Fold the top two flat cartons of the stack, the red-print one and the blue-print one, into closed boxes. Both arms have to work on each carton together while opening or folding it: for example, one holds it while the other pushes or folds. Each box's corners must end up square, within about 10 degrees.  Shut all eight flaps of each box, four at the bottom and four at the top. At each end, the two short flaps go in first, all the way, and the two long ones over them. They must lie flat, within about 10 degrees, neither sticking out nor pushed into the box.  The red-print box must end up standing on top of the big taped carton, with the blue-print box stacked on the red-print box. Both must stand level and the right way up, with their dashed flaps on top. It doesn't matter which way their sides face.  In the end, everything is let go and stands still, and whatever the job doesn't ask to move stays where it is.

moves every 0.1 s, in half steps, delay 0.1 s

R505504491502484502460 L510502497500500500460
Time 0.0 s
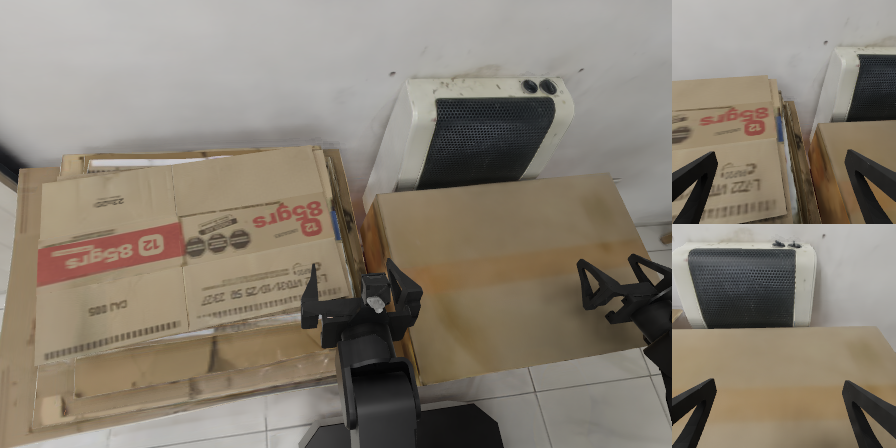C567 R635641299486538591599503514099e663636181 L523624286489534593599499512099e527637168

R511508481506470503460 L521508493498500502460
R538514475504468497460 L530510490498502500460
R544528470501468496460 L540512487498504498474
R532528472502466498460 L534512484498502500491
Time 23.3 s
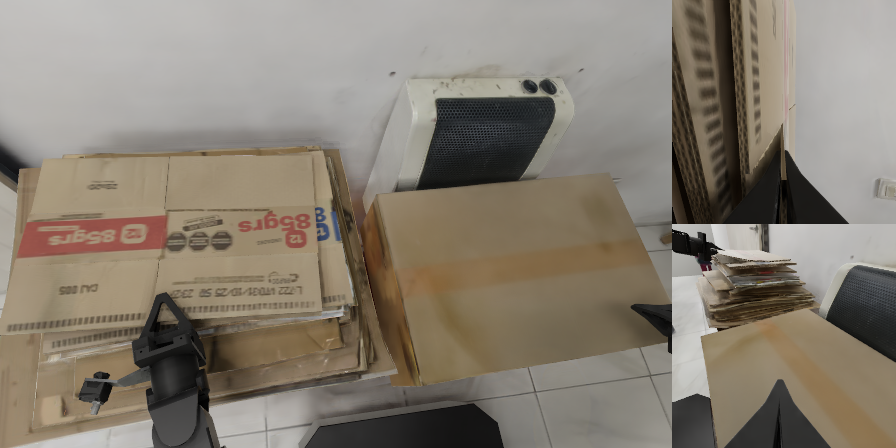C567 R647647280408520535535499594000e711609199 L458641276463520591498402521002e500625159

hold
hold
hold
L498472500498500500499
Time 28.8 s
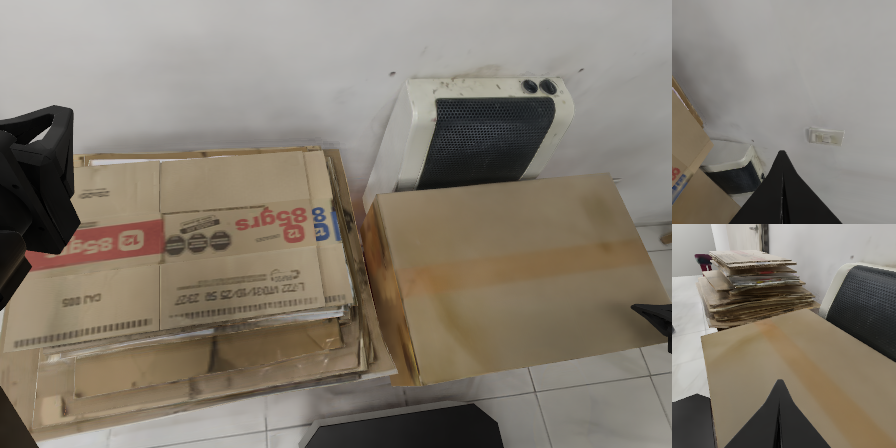C567 R647647280408520535535499594000e711609199 L458568297507530595510405529000e468593191

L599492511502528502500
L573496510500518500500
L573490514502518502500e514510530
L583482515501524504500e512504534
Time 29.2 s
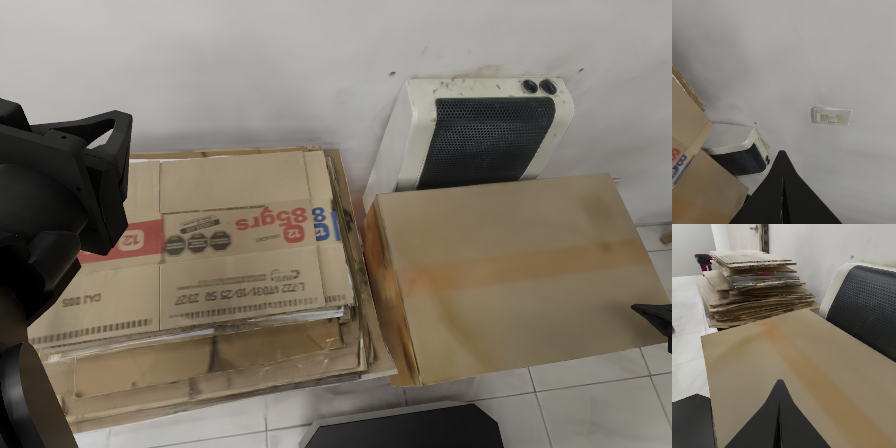C567 R647647280408520535535499594000e711609199 L469569298518532593514406530000e468593193

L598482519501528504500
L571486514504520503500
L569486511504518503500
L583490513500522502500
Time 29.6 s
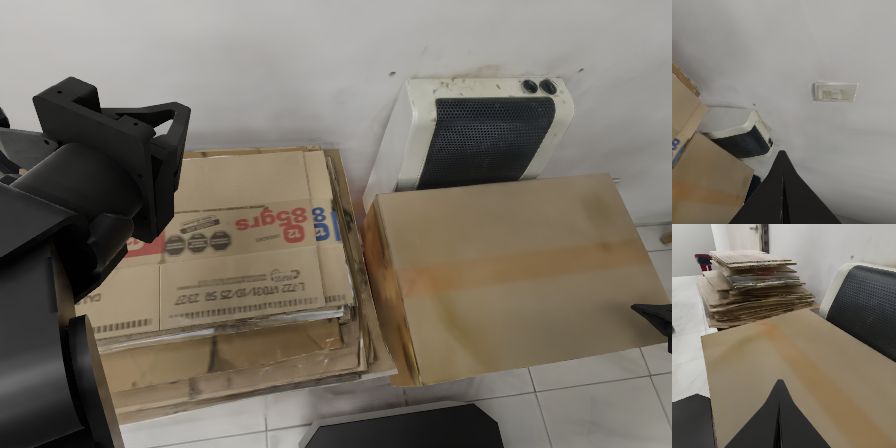C567 R647647280408520535535499594000e711609199 L480568301528534590519406529000e469593197

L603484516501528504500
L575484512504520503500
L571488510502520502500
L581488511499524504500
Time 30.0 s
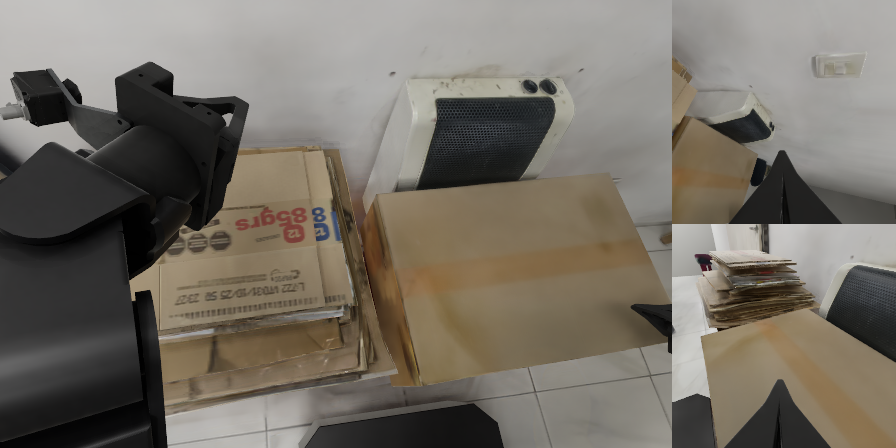C567 R647647280408520535535499594000e711609199 L492568303538535586524407528000e470591202

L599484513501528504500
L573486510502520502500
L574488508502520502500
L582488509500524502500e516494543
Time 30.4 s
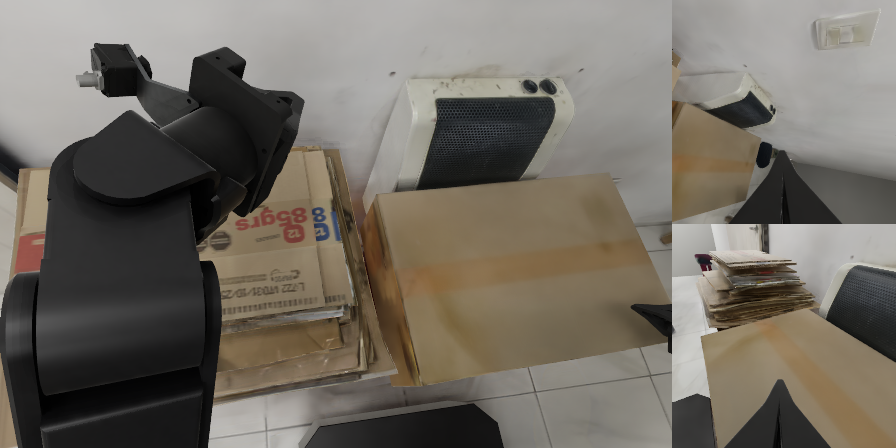C567 R647647280408520535535499594000e711609199 L504567305547538580530408526000e471589207

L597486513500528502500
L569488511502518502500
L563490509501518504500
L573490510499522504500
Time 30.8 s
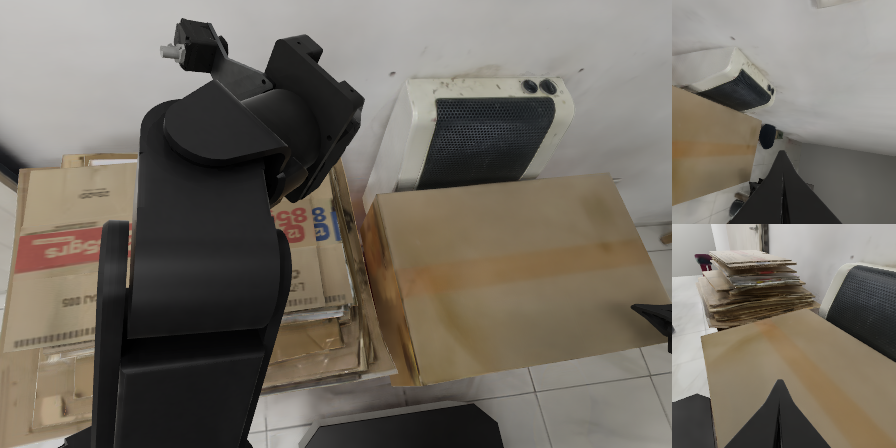C567 R647647280408520535535499594000e711609199 L517567306557540572534409523000e474588214

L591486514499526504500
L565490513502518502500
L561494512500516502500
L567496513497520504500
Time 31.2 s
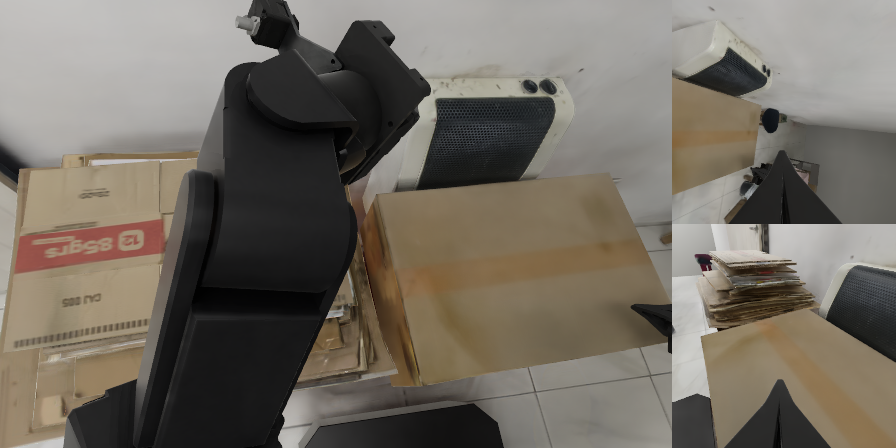C567 R647647280408520535535499594000e711609199 L529566308565542563539410519000e476585220

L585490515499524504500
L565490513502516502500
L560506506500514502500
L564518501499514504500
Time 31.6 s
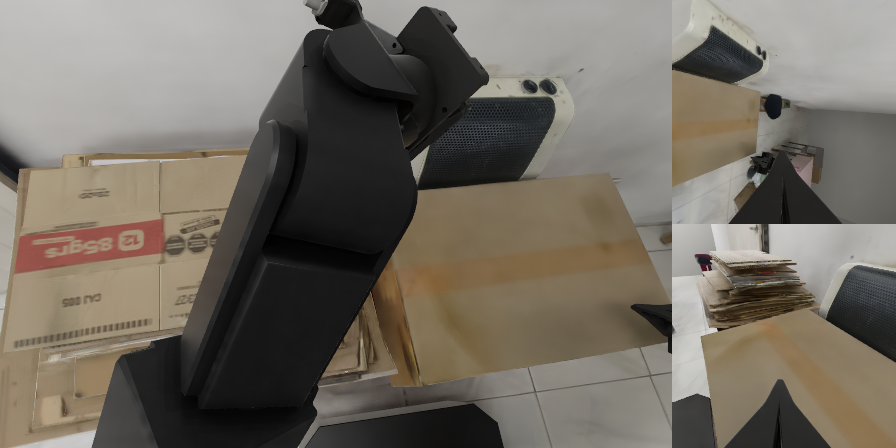C567 R647647280408520535535499594000e711609199 L540566310571544555543411516000e480583227

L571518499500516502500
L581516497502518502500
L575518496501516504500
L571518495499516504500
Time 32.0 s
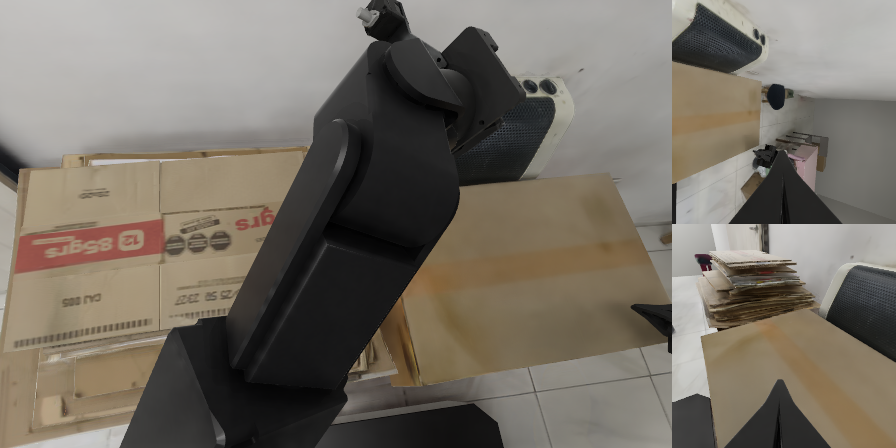C567 R647647280408520535535499594000e711609199 L551570310575546548546412513000e484584230

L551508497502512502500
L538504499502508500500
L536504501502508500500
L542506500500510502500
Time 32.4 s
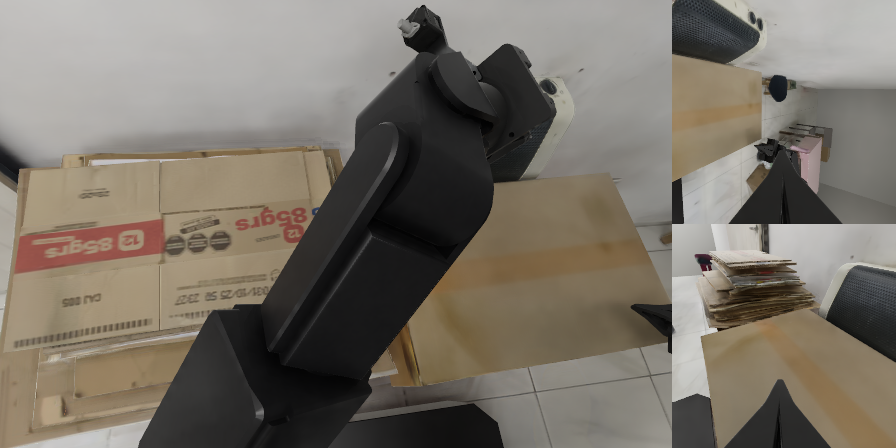C567 R647647280408520535535499594000e711609199 L558573309577547544548413510000e487585233

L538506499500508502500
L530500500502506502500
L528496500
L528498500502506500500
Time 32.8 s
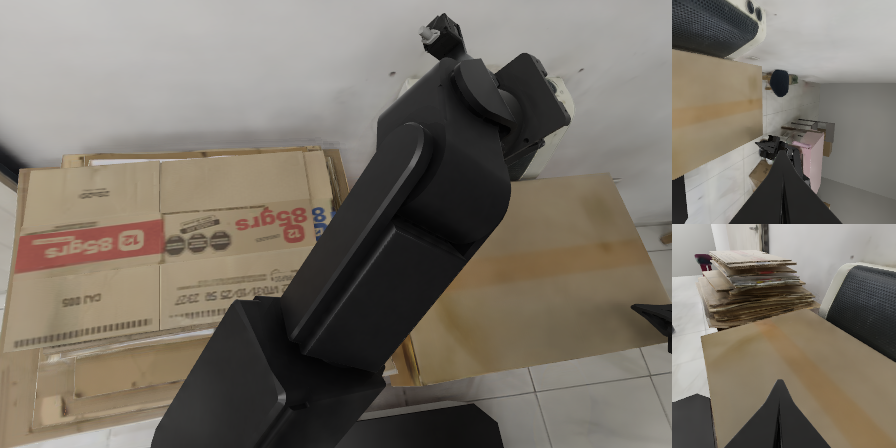C567 R647647280408520535535499594000e711609199 L563575309578548541549413509000e489585234

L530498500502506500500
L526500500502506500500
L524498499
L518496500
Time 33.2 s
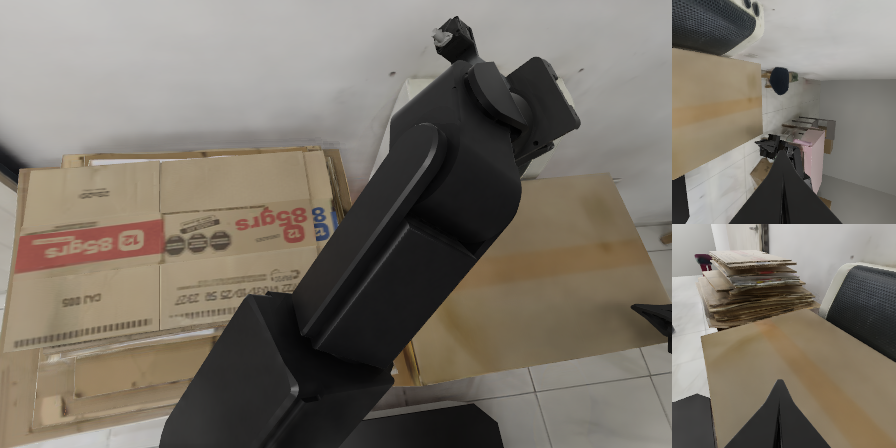C567 R647647280408520535535499594000e711609199 L566576309578548539549413508000e490586235

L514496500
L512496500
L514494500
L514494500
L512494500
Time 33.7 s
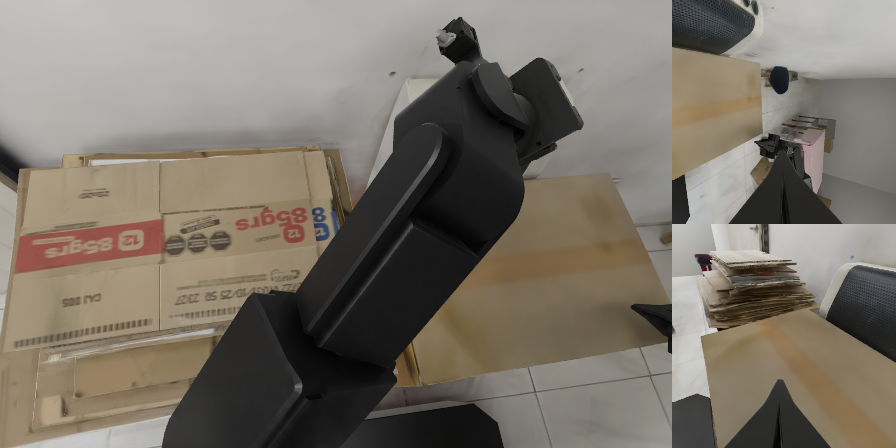C567 R647647280408520535535499594000e711609199 L567576309579548539549413508000e491586236

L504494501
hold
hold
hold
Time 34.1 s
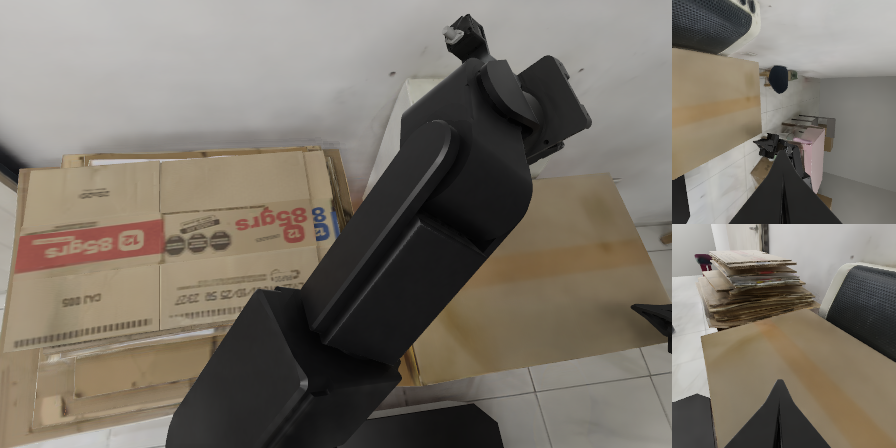C567 R647647280408520535535499594000e711609199 L568575309579548538549413507000e492586237

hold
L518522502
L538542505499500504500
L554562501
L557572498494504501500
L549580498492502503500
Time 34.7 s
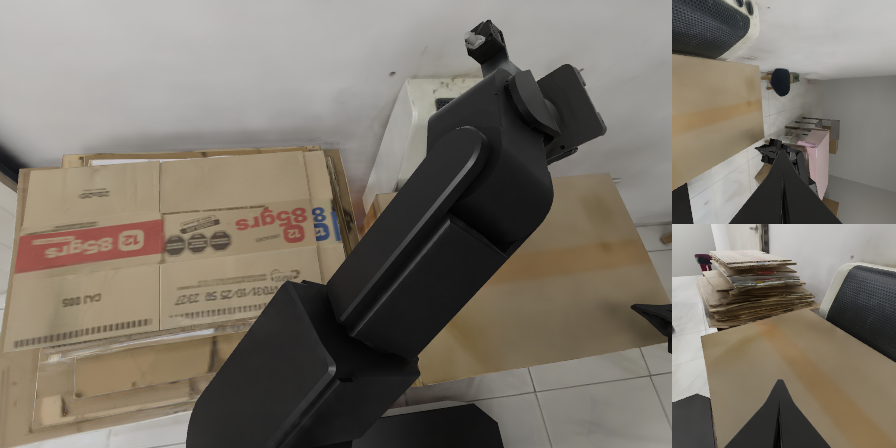C567 R647647280408520535535499594000e711609199 L574580311578548540551414504000e495587239

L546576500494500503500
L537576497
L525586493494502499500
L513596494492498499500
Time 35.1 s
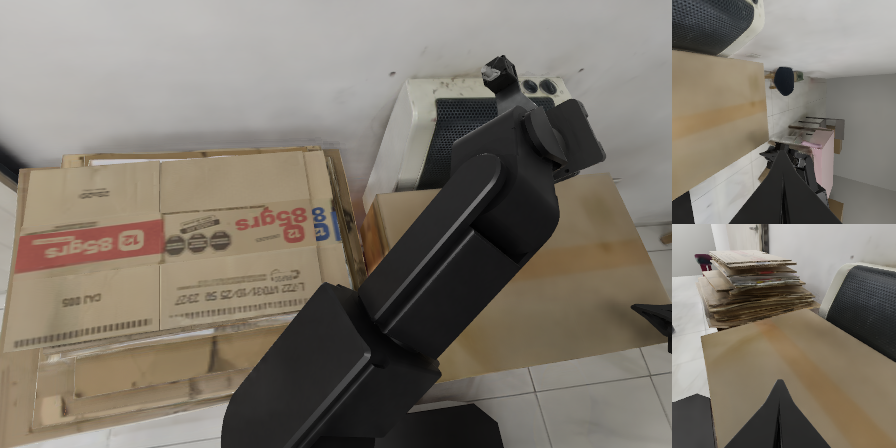C567 R647647280408520535535499594000e711609199 L582591312577550539553415504000e501593239

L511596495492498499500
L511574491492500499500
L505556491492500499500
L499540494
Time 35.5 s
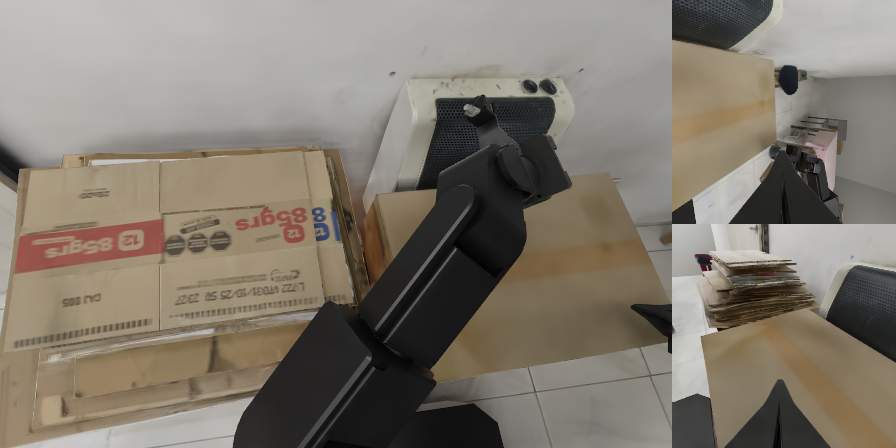C567 R647647280408520535535499594000e711609199 L584604312577550539553415506000e502599236

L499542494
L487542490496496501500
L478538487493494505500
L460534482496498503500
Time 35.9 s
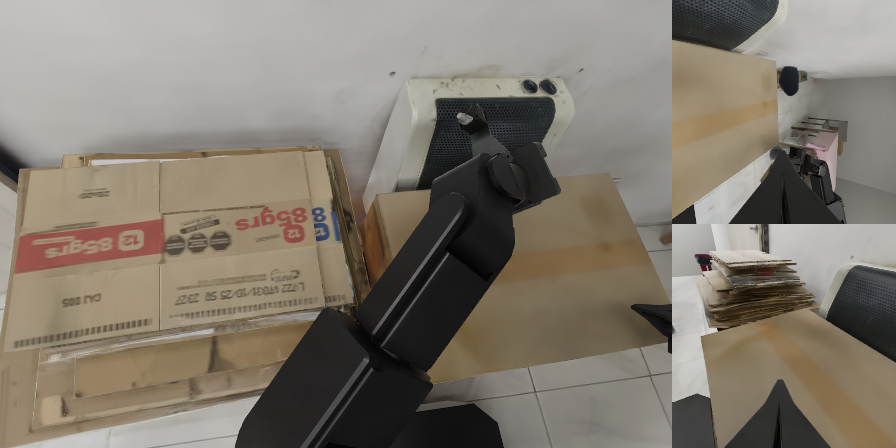C567 R647647280408520535535499594000e711609199 L583608312577551539553415506000e502600234

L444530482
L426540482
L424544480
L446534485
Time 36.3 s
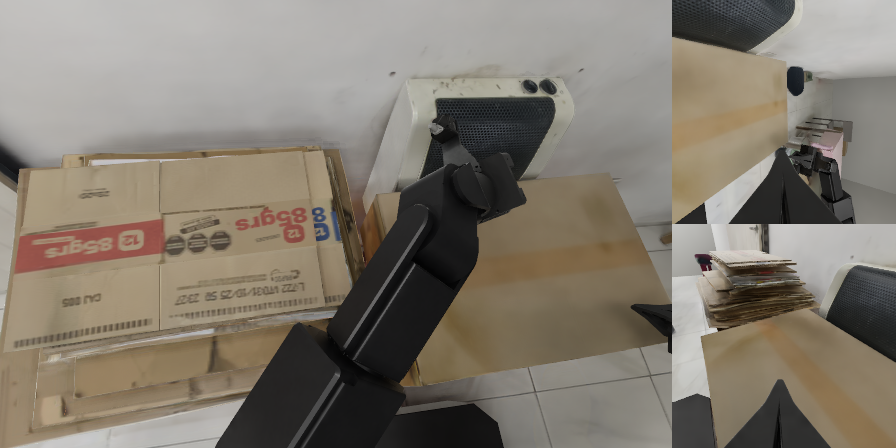C567 R647647280408520535535499594000e711609199 L574612311576552539554416506000e497601229

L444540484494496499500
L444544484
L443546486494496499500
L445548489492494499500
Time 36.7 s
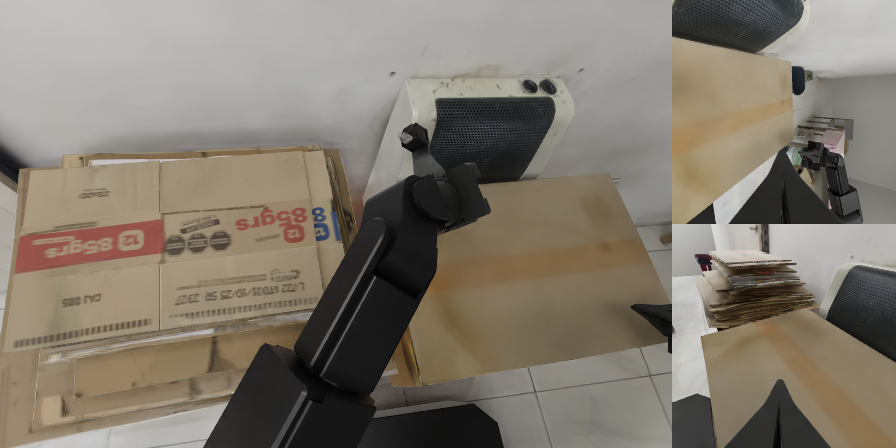C567 R647647280408520535535499594000e711609199 L565617309576552540554416505000e492601224

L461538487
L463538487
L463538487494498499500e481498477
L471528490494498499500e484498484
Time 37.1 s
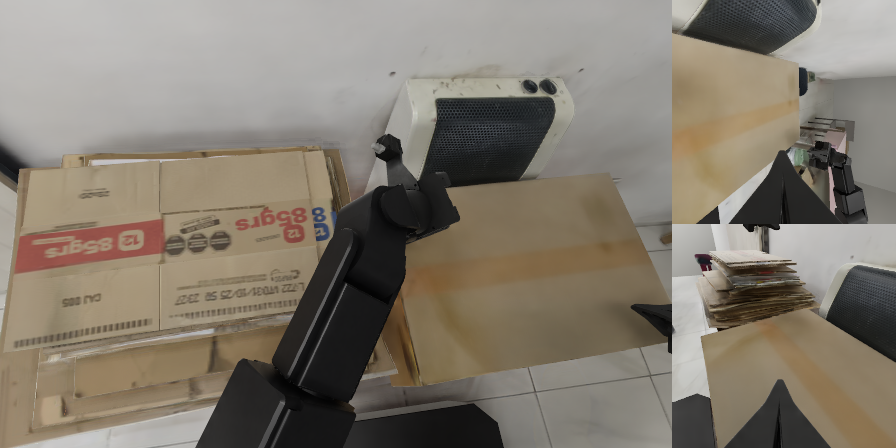C567 R647647280408520535535499594000e711609199 L559621309576551540554416505000e489602220

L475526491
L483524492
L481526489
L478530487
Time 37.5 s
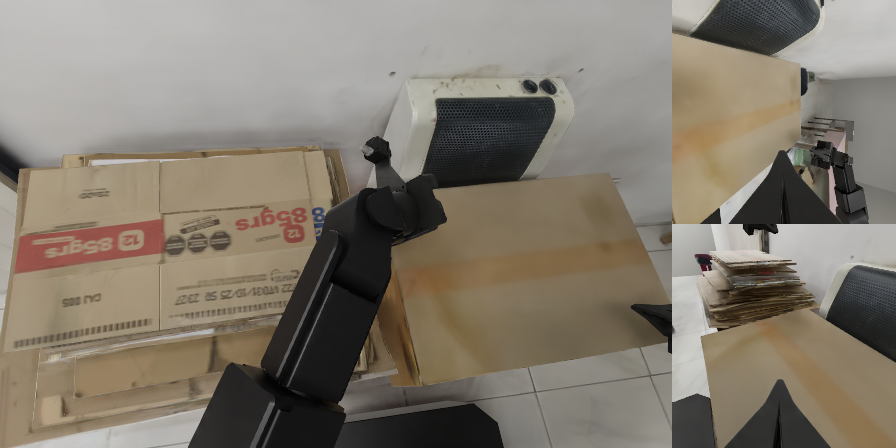C567 R647647280408520535535499594000e711609199 L556623309576551540554416505000e487601219

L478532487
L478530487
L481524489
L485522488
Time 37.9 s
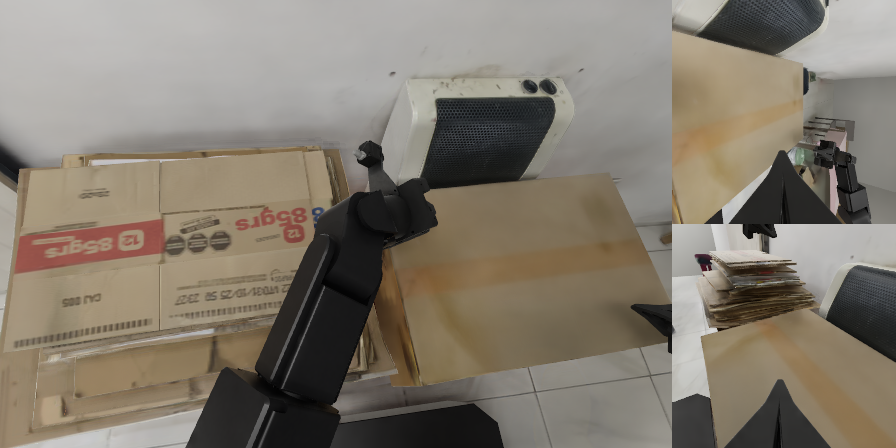C567 R647647280408520535535499594000e711609199 L554625308576551540554416506000e487601218

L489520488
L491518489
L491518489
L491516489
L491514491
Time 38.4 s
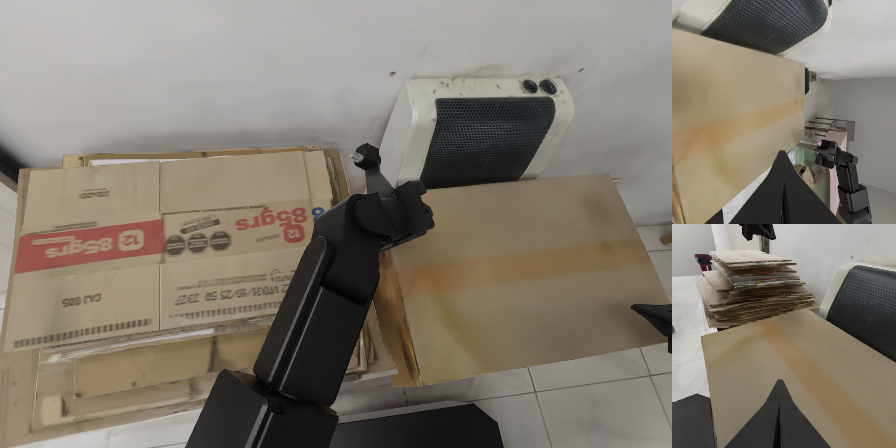C567 R647647280408520535535499594000e711609199 L553626308576552539554416507000e487602218

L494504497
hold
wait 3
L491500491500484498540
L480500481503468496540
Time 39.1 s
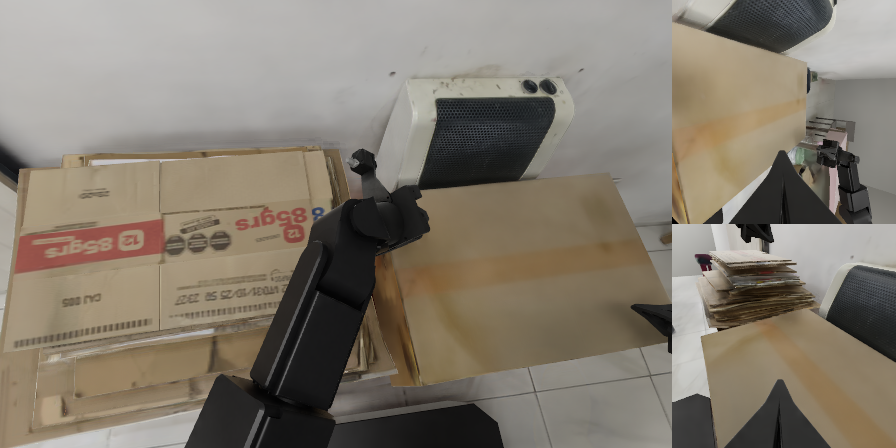C567 R647647280408520535535499594000e711609199 L552628308575552541553416510004e486603215

L483498463505468495532
L491492460505470495512
L494482469507470493500
L492478469507470493500
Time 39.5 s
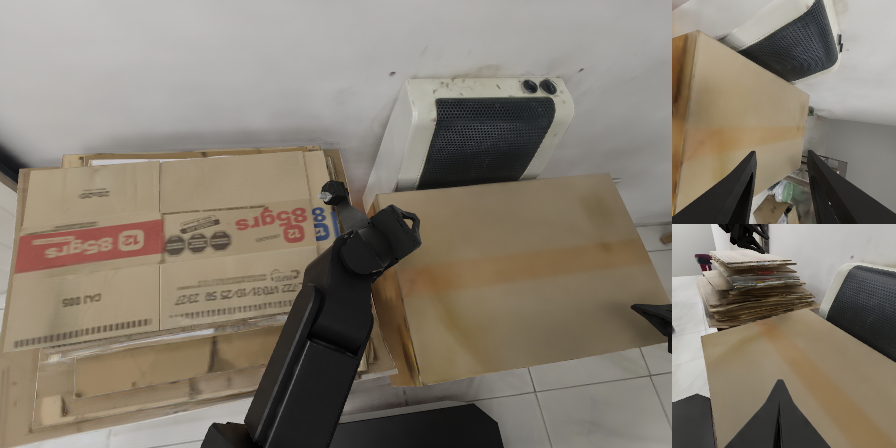C567 R647647280408520535535499594000e711609199 L545630304562551560547415523039e485608205

L490484468505468495500
L494484469507468493500
L498482469507470493500
L504484468505470491500
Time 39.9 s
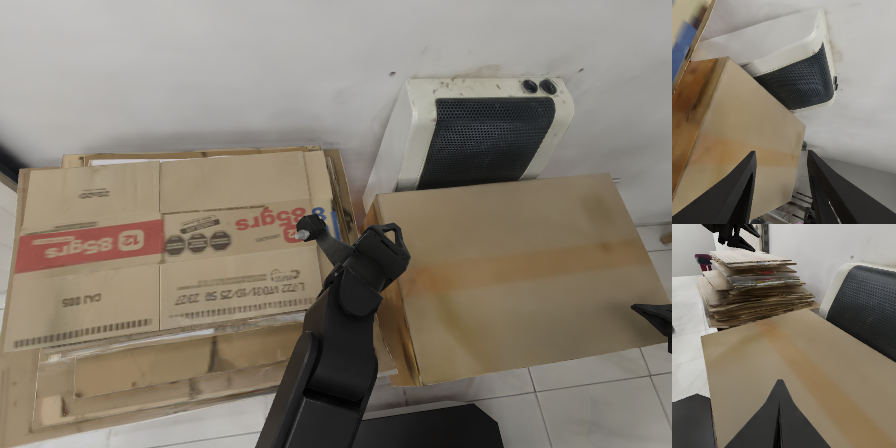C567 R647647280408520535535499594000e711609199 L538630299544549575538414533039e487615194

L502482472507470491500
L498482471507468491500
L496488469507468491500
L498490469507468491500
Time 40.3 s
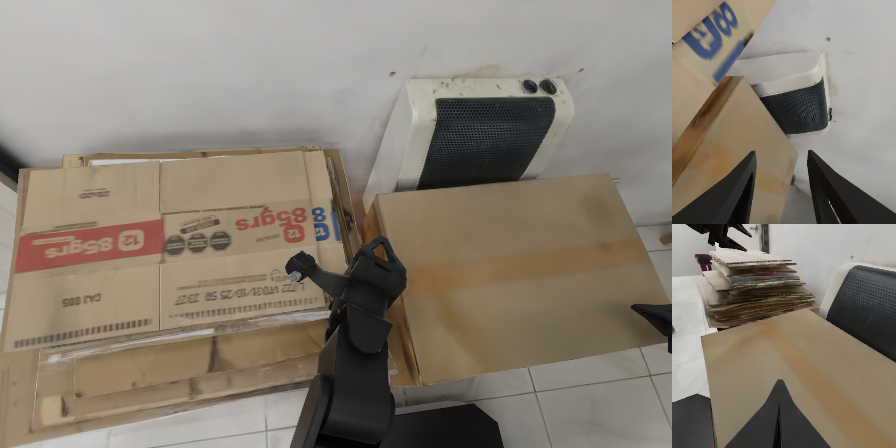C567 R647647280408520535535499594000e711609199 L533630293525546585525412540039e495622185

L494496469505468493500
L494494471505468493500
L490492470507466493500
L490492470507466493500
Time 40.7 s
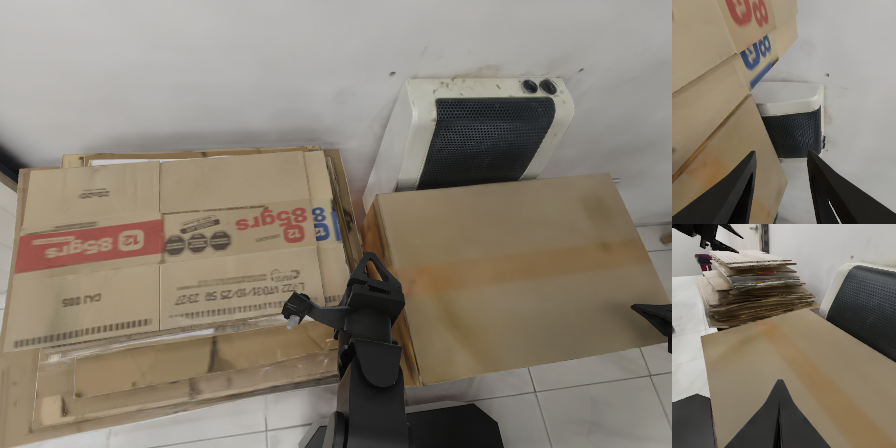C567 R647647280408520535535499594000e711609199 L529632288505544590512410543039e506629176

L490496468505466493500
L488496470505466495500
L486496470505466495500
L486496470505466493500
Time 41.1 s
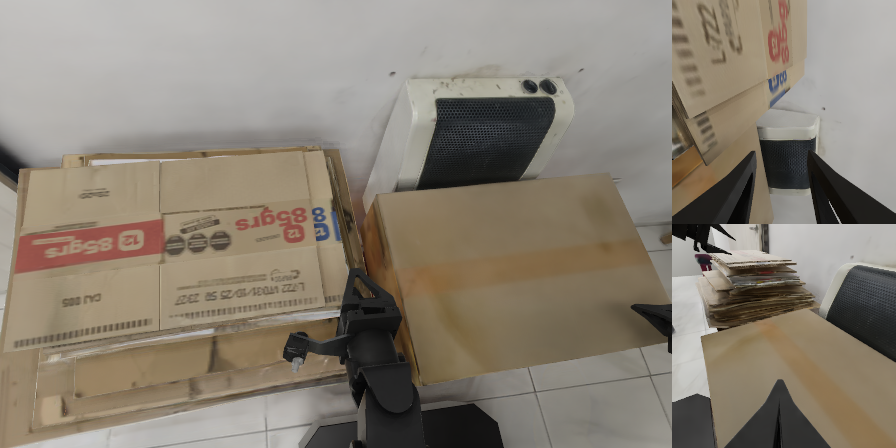C567 R647647280408520535535499594000e711609199 L525633282484543589498410543039e518634170

L494492481505480495500
L499498492504486497500e526506489
L494502497506486499500
L499514496503488496500
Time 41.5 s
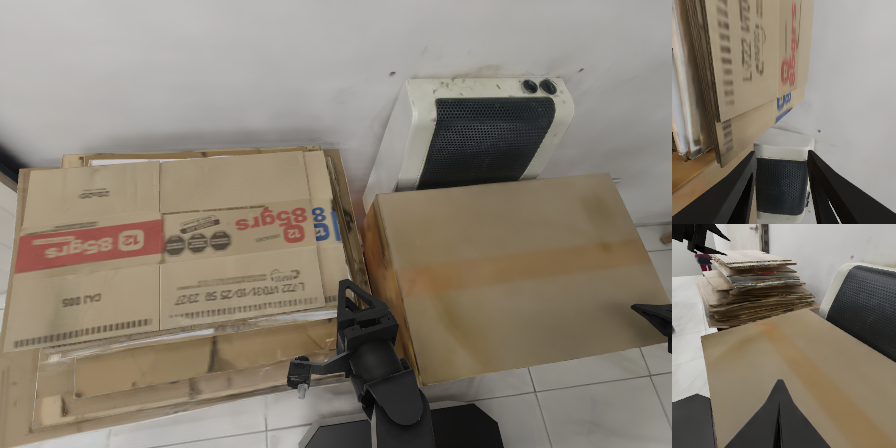C567 R647647280408520535535499594000e711609199 L522633279470540587490409539039e527636167

L505520495498492498500
L503518496498492498500
L498512498500492498500
L501518496499490496500
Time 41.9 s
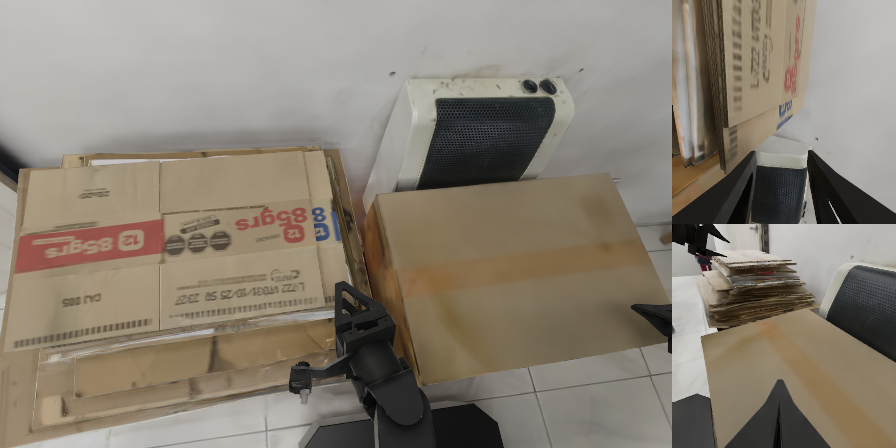C567 R647647280408520535535499594000e711609199 L521635278466540585486408538039e530637166

L499520496498488498500
L501516496500490498500
L503512496
L503508496
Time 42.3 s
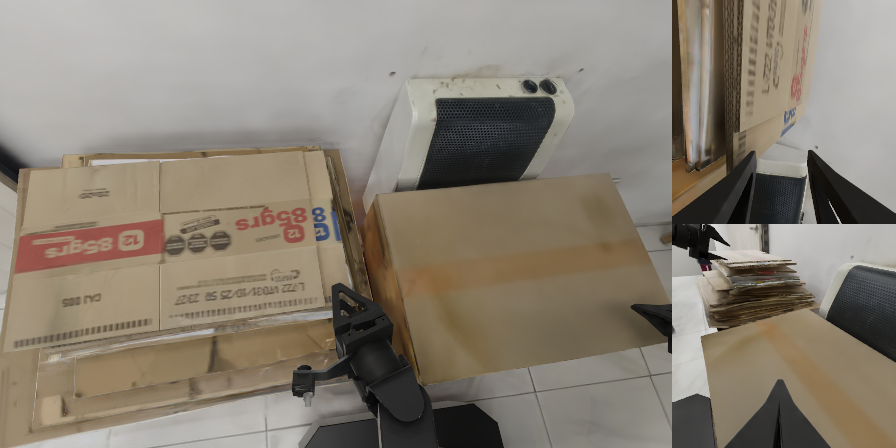C567 R647647280408520535535499594000e711609199 L520637278462540583483408536039e533637166

L502504498
hold
hold
L496506528494500497500
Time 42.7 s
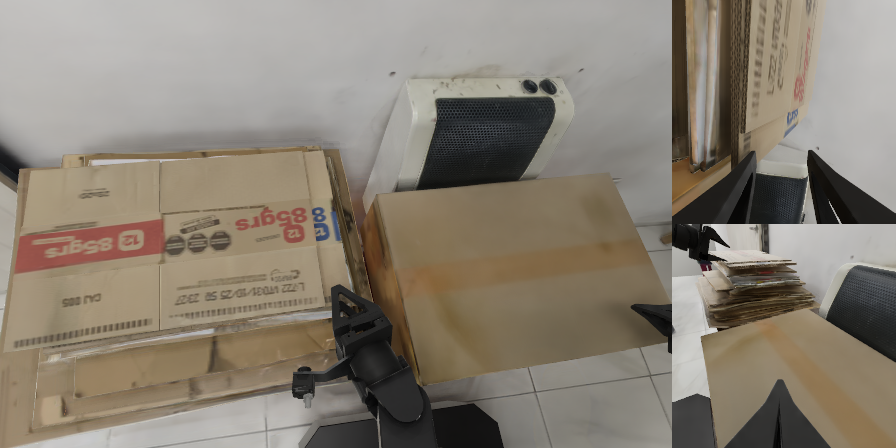C567 R647647280408520535535499594000e711609199 L520638278461541583482409537039e533637166

L491514555489500494500
L484504573491500495500
L487498553
L491508521
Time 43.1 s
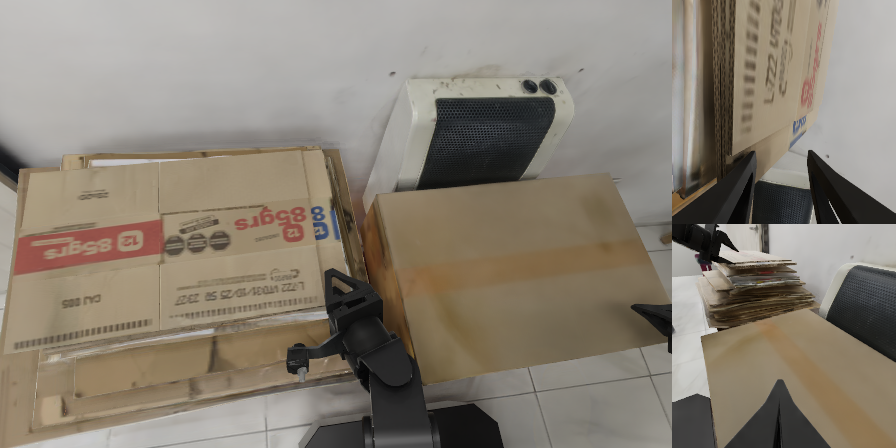C567 R647647280408520535535499594000e711609199 L518641285462547580481412543039e533638174

L490512503
L488506500
L485504490
L479504479
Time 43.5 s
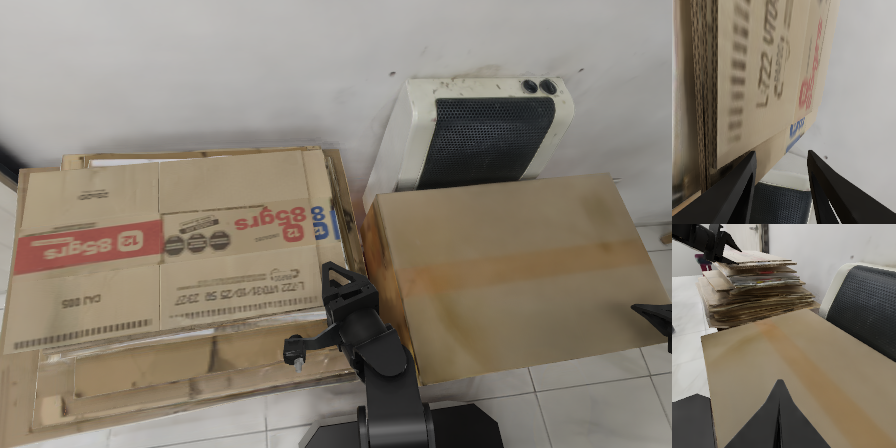C567 R647647280408520535535499594000e711609199 L517641287463547580479412542039e532638176

L474502470
L471502464
L472502466e475494464
L472502466e474494466
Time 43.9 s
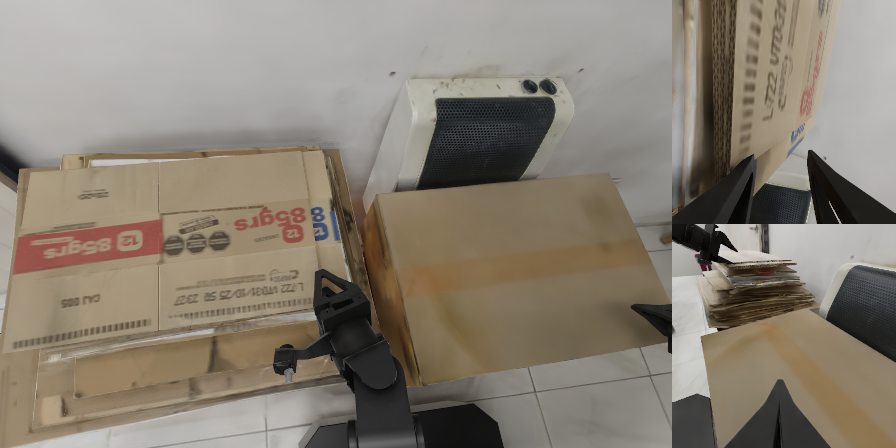C567 R647647280408520535535499594000e711609199 L514641283464547581479412542039e530637172

L477502475
L481502477
L483502478
L481502473
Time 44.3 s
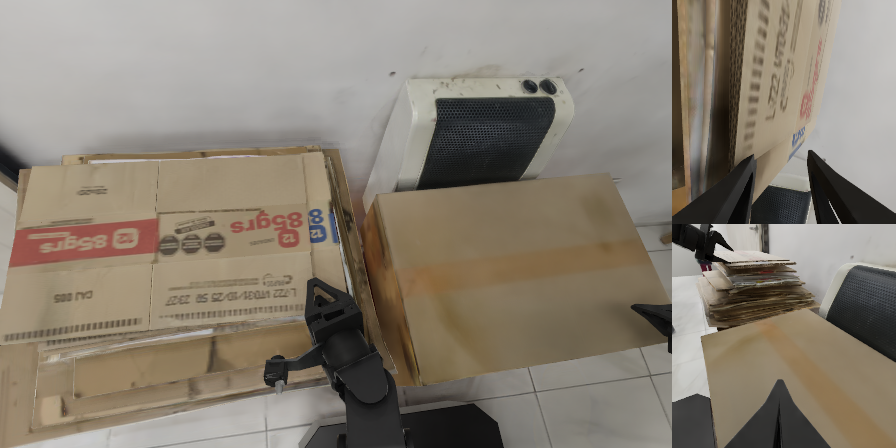C567 R647647280408520535535499594000e711609199 L512641280464547581479412542039e528637169

L485502480
L486504482
L484502482
L483504478
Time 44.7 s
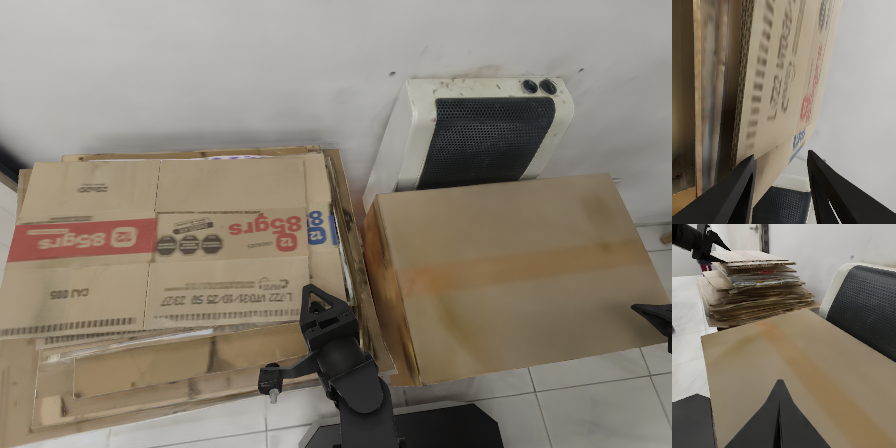C567 R647647280408520535535499594000e711609199 L510641278464547581479412542039e527636166

L483502478
L486502484
L489502488
L493504491
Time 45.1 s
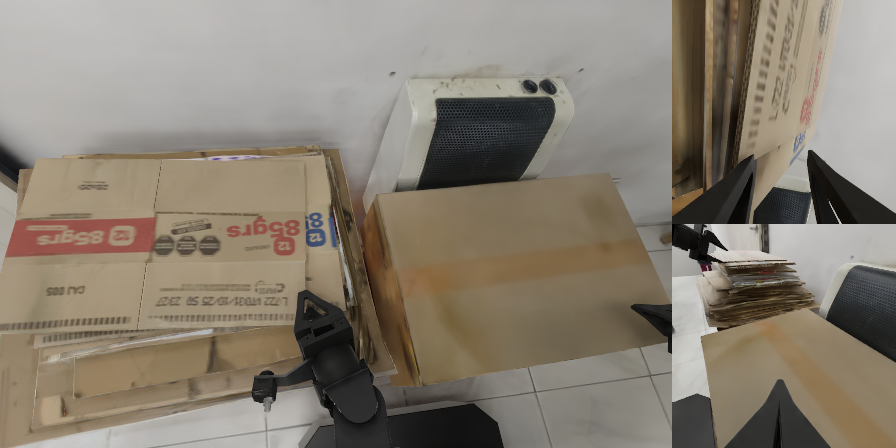C567 R647647280408520535535499594000e711609199 L509641276463547581479412542039e526636164

L493504491
L493504491
L493502493
L495502495
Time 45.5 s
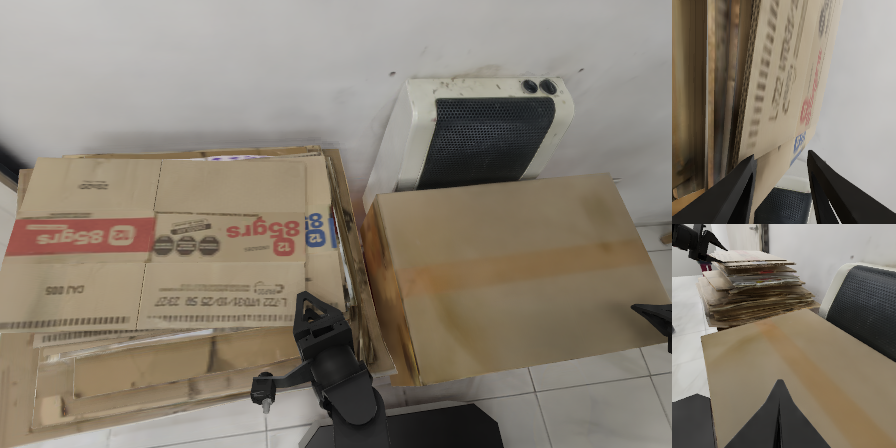C567 R647647280408520535535499594000e711609199 L508641275463547580480412542039e526636164

L496502497
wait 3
L500502484506510503500
L502500468511520506500
L504504454511524508500
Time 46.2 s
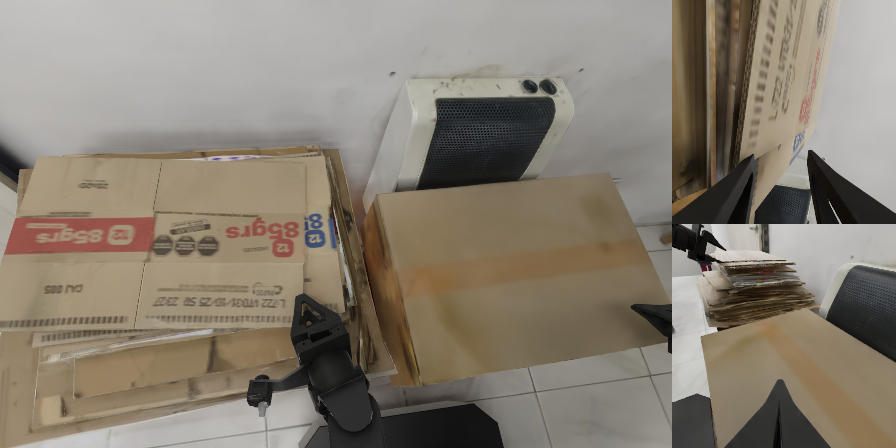C567 R647647280408520535535499594000e711609199 L507641273466544583482410540039e524635160

L511500461512526504500
L505500480520524503500
L490502497525518505500
L486518516518514504500
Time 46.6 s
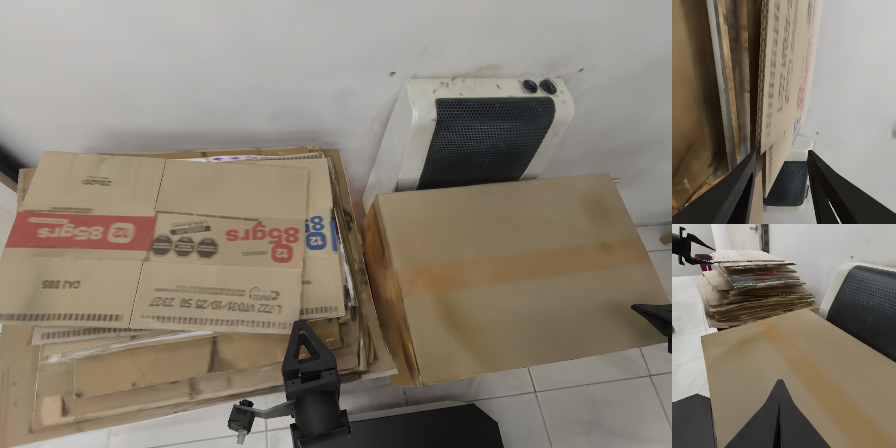C567 R647647280408520535535499594000e711609199 L507641266479532592492405531039e516629146

L492520529510512503500
L497504538512512502500
L503488537512510502500
L506474531508504501500
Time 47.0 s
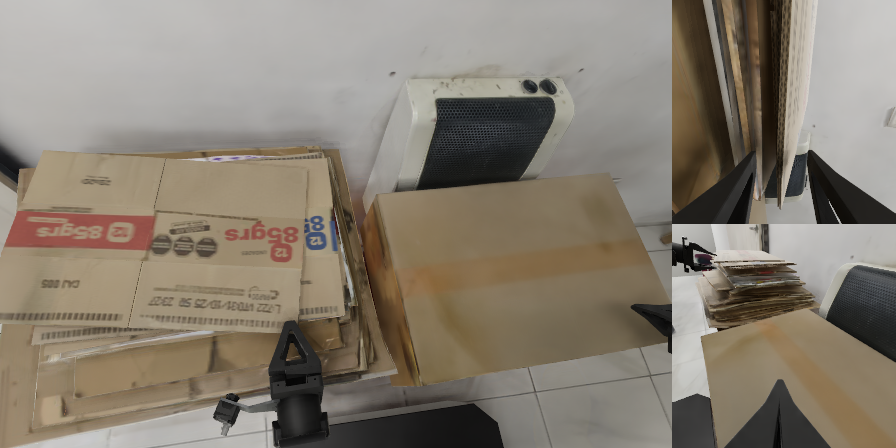C567 R647647280408520535535499594000e711609199 L504646267485526595495403526039e513627144

L513462526506504501500
L514454530508504499500
L513444540512504502500
L515452538512504500500
